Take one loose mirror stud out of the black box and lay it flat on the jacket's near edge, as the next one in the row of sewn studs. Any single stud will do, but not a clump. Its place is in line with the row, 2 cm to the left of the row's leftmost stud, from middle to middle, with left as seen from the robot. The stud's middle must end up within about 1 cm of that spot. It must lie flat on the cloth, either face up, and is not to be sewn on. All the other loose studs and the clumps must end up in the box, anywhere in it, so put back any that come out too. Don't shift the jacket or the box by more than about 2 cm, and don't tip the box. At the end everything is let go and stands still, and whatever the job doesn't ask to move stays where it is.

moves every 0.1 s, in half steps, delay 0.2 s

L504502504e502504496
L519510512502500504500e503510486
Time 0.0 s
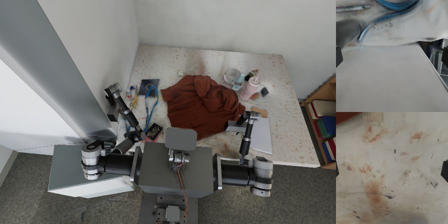C560 R625810383501600501600499492082e631799321 L417784401501600498491498400082e459774362

L540520519503502506500e509522469
L564532522503504508500e512528455
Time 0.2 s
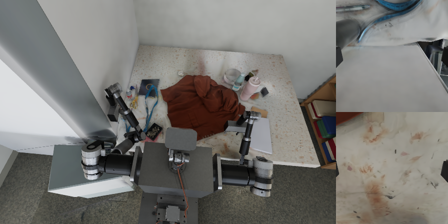C560 R625810383501600501600499492082e631799321 L417784402500600499491499400082e459775361

L584542523505504508500e515534444
L610552514504506504500e518536432
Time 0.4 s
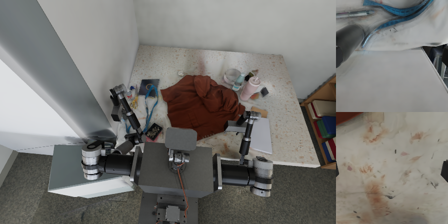C560 R625810383501600501600499492082e631799321 L423787404497600500490500400082e460778357

L627560503502508502500e518536428
L637564488500508498500e515532426
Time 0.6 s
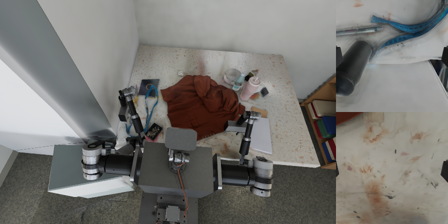C560 R625810383501600501600499492082e631799321 L433792406494600502489501401082e462782351

L640562471498506496500e514528428
L629556460497504494500e512522435
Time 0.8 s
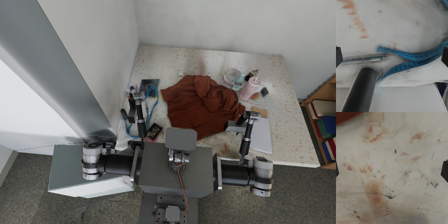C560 R625810383501600501600499492082e631799321 L447798406494600503486502401082e464785343

L614550456495504494500e509518443
L583538462496502496500e506510459
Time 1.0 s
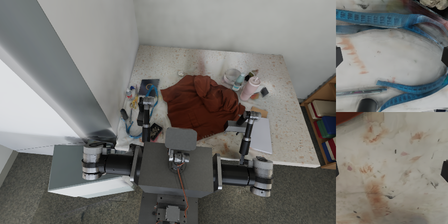C560 R625810383501600501600499492082e631799321 L463805403496600502485502401082e466788335

L550522475e504506476
L515506493e499502494
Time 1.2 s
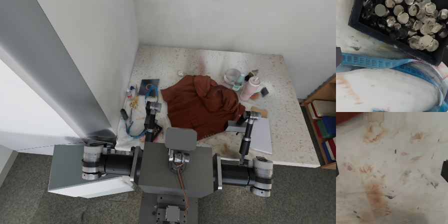C560 R625810383501600501600499492082e631799321 L474810398498600501483501401082e467790329

hold
L498500504
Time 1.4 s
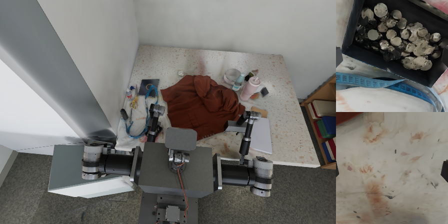C560 R625810383501600501600499492082e631799321 L478812396499600500482500402082e467790327

hold
L498500504
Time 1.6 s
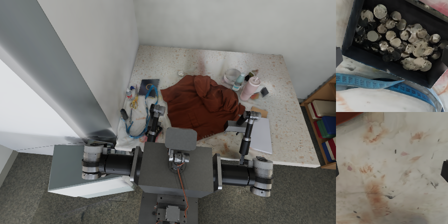C560 R625810383501600501600499492082e631799321 L479812396499600500482500402082e467790326

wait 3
L500500500498468498460
L500500500500436498460
L500500500500430500462
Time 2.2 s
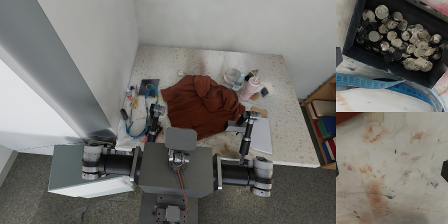C560 R625810383501600501600499492082e631799321 L479812396499600500488500401069e467790327

L500500500500430500474
L500500500500430500491
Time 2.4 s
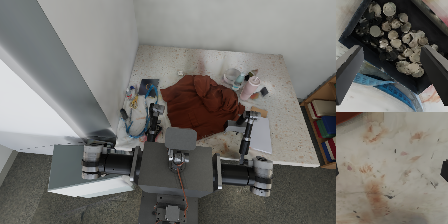C560 R625810383501600501600499492082e631799321 L478812396500600500515500401037e468790327

L500500498500430500500
L500500500500430500500
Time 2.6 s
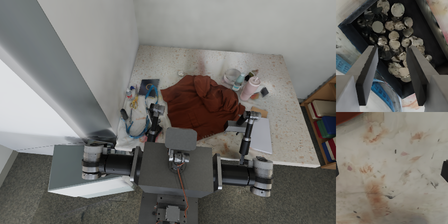C560 R625810383501600501600499492082e631799321 L478812396500600500541500409022e468790327

L500500500500430500500
L500500500500462500500
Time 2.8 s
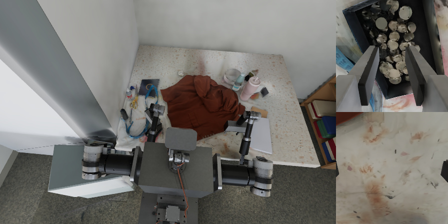C560 R625810383501600501600499492082e631799321 L478812396499600500565500424021e468790327

L500500500500492500500
hold
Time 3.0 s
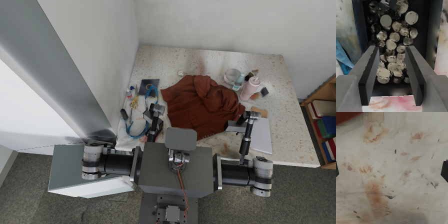C560 R625810383501600501600499492082e631799321 L478812396499600500580500440020e468790327

hold
L503520512e496502500
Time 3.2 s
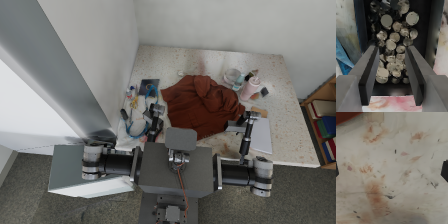C560 R625810383501600501600499492082e631799321 L478812396499600500581500441020e468790327

L511560533e488508499
L511568531e488508499
L503536512e494504499
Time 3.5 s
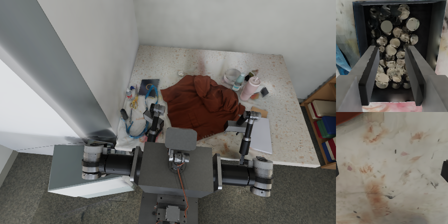C560 R625810383501600501600499492082e631799321 L480815398500600501581500441020e468790326

L500508500
hold
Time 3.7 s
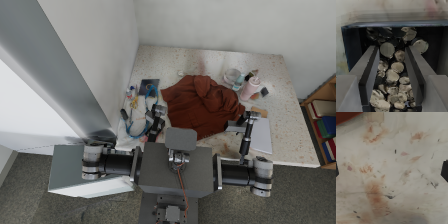C560 R625810383501600501600499492082e631799321 L481822401500600500581500441020e467791326

hold
hold
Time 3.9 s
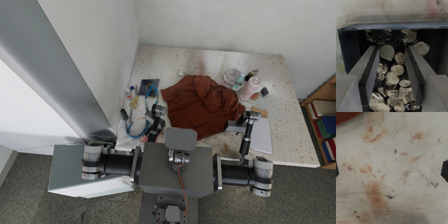C560 R625810383501600501600499492082e631799321 L481822401500600500581500441020e467791326

L500502502
L498502502
L496502502
L496502502e513492493
L496502500e517492490
L500500500
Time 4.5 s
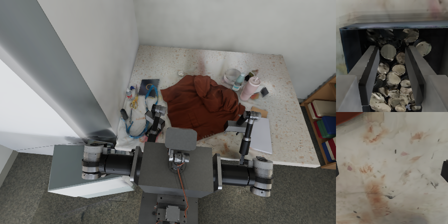C560 R625810383501600501600499492082e631799321 L480822401499600500581501441020e467791326

L500500500
hold
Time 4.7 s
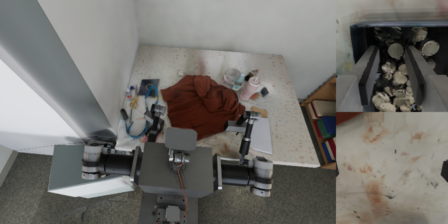C560 R625810383501600501600499492082e631799321 L479822401499600500581501442020e468790326

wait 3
L502500500
L504500498
L504500498
L504502498
L502504500
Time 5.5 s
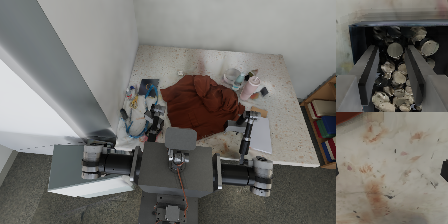C560 R625810383501600501600499492082e631799321 L480822401499600500581501441020e468790325

hold
L500504500
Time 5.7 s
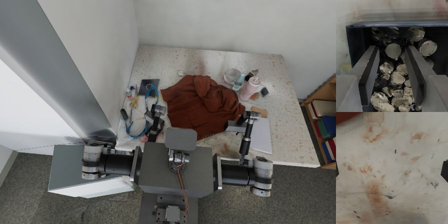C560 R625810383501600501600499492082e631799321 L480822401499600500581501441020e468790325

L500506500
L500504500
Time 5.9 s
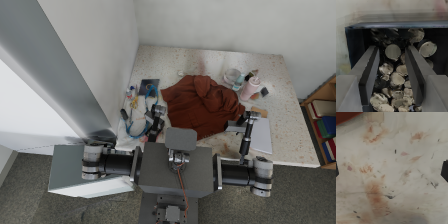C560 R625810383501600501600499492082e631799321 L480823401499600500581501441020e468790325

L502504500
L502504500
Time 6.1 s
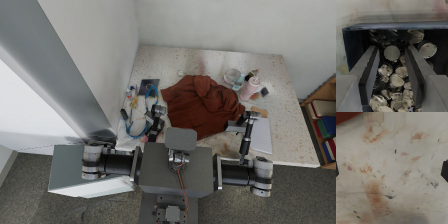C560 R625810383501600501600499492082e631799321 L480823401500600500581501441020e468790325

L500504500
L500506500
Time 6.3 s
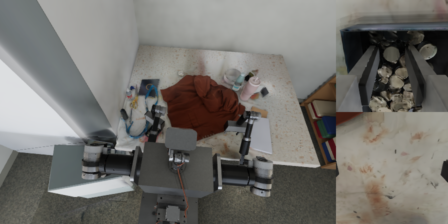C560 R625810383501600501600499492082e631799321 L480824401500600500581500441020e468790325

L500506500
hold
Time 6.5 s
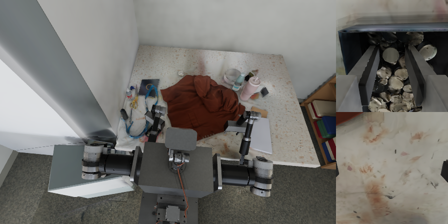C560 R625810383501600501600499492082e631799321 L481824401500600500581500441020e468790325

hold
hold
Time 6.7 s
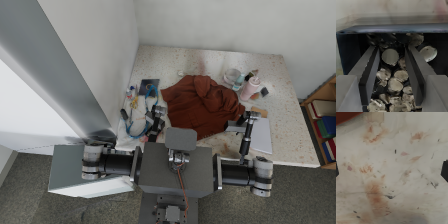C560 R625810383501600501600499492082e631799321 L481824401500600500581500441020e468790324

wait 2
L500500500500500500489
L500500500500500500489
L500488500
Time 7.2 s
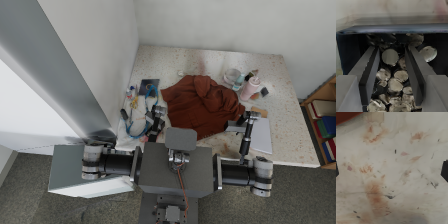C560 R625810383501600501600499492082e631799321 L481824401500600500581500441017e468790324

L500476500
L500456502
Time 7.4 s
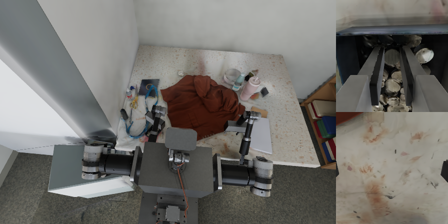C560 R625810383501600501600499492082e631799321 L481824401500600500581500441012e468790324

L500438502
L500432504
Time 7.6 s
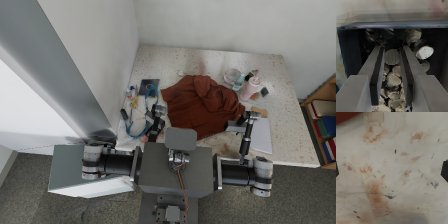C560 R625810383501600501600499492082e631799321 L481822400499600499581500441012e468790326

L500432504
L500460504
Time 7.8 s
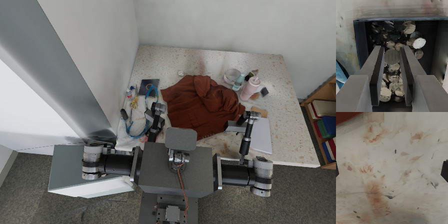C560 R625810383501600501600499492082e631799321 L480815400499600499581500441012e468789329

L500490504
hold
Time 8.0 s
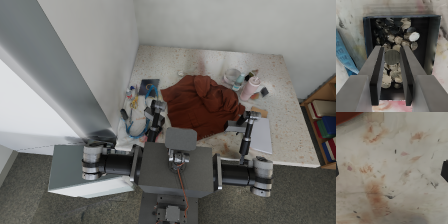C560 R625810383501600501600499492082e631799321 L480809401499600500581500441012e469787332

hold
L504502504502500500500e498502498
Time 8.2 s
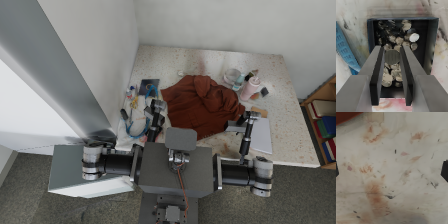C560 R625810383501600501600499492082e631799321 L480808401500600500581500441012e469787333

L519506512510498503500e497506490
L542512522520496504500e496512478
L564516524528496503500e495516468
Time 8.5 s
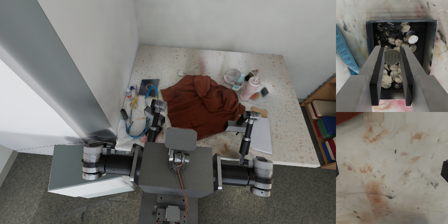C560 R625810383501600501600499492082e631799321 L482808402499600502581502442012e469787333

L586514522534496501500e492520461
L612514514540496494500e490522455
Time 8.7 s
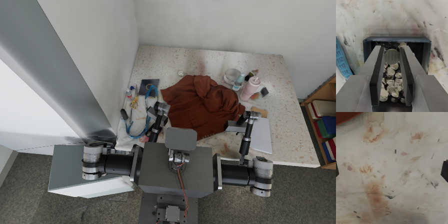C560 R625810383501600501600499492082e631799321 L487809405498599512582508444012e468789330

L633512502541498488500e488522451
L651510480539504482500e487520449
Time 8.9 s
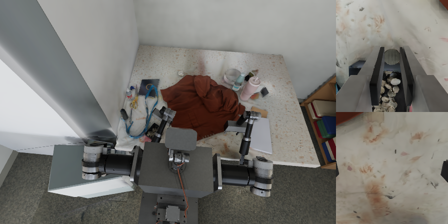C560 R625810383501600501600499492082e631799321 L498810408499597526584515448012e467791326

L663506459534508477500e487518449
L667504437530510471500e486516451
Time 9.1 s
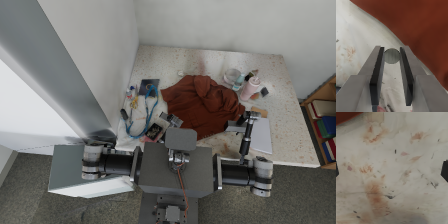C560 R625810383501600501600499492082e631799321 L514811408504591541585518451012e466793320

L659502419523512468500e486516455
L642502407515514471500e486512459
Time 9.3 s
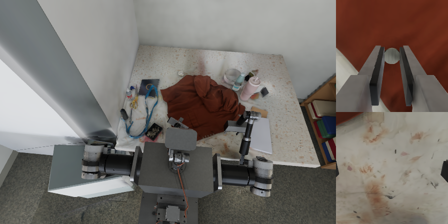C560 R625810383501600501600499492082e631799321 L532811403515584552586515451012e465795315

L618500409510512473500e489510467
L584500428506510479500e492506475
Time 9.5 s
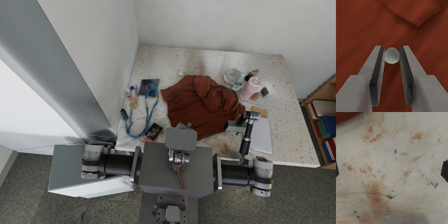C560 R625810383501600501600499492082e631799321 L548811394527577558585509448012e463796311

L548500456503508490500e495504484
L516502480e499502494
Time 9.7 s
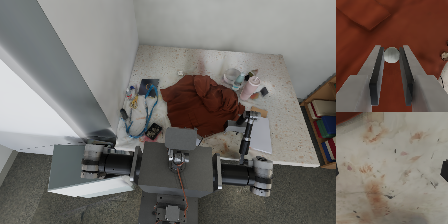C560 R625810383501600501600499492082e631799321 L560810385537572559583502445012e462797307

L502500496
hold
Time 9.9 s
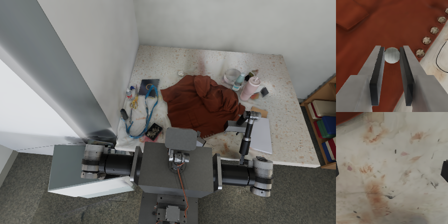C560 R625810383501600501600499492082e631799321 L564811382540571558582500443012e462798306

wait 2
L514518495e498500502
L535552485e497502508
L535560483e497502510
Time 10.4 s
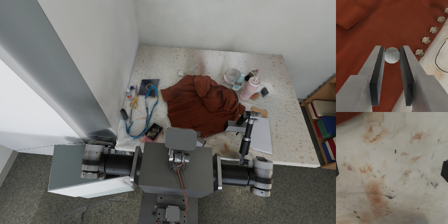C560 R625810383501600501600499492082e631799321 L564811381540571558582500443012e462798306

L513530491e497502506
L502506498
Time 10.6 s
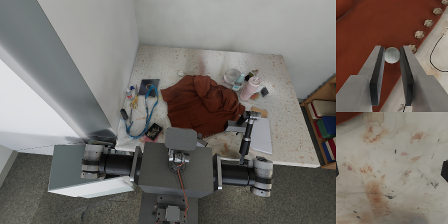C560 R625810383501600501600499492082e631799321 L568818379540571558582500443012e461798307

hold
hold
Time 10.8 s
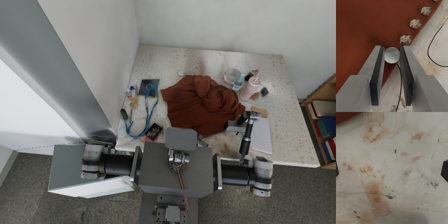C560 R625810383501600501600499492082e631799321 L569821379540571558582500443012e461798307

hold
L500502500
L502504500
L502506500e506498475
Le506498475
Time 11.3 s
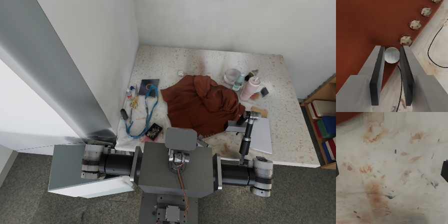C560 R625810383501600501600499492082e631799321 L569820379540571558582500443012e461798307

L500506498
L500504500
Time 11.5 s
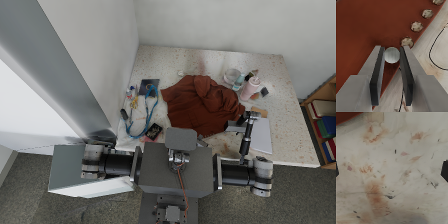C560 R625810383501600501600499492082e631799321 L569821379540571558582501443012e461798306

hold
L500502500
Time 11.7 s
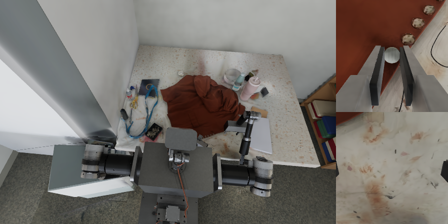C560 R625810383501600501600499492082e631799321 L569821379540571558582500443012e461798305

L500504500
L500506500
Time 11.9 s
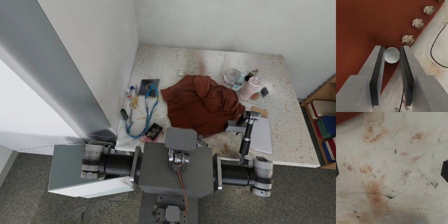C560 R625810383501600501600499492082e631799321 L569821379540571558582500443012e461798305

L500506500e501500486
L500504500e503498484
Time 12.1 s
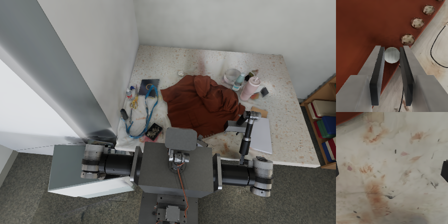C560 R625810383501600501600499492082e631799321 L569822379540571558582500443012e461798305

L500500500
L500500500
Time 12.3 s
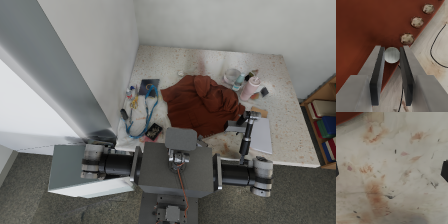C560 R625810383501600501600499492082e631799321 L569822379540570558582500443012e461798304

hold
hold
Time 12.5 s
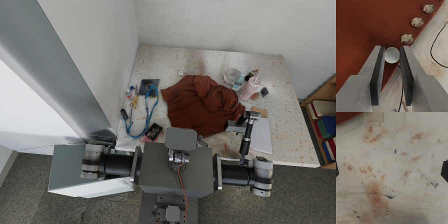C560 R625810383501600501600499492082e631799321 L569822379540571558582500443012e462798304

L500500500500500500512
L500500500500500500512
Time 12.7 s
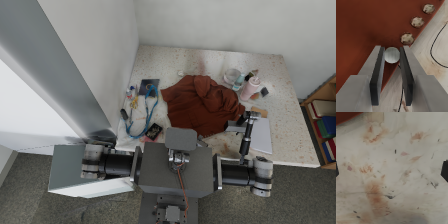C560 R625810383501600501600499492082e631799321 L569822379540571558582500443012e462798304

hold
hold
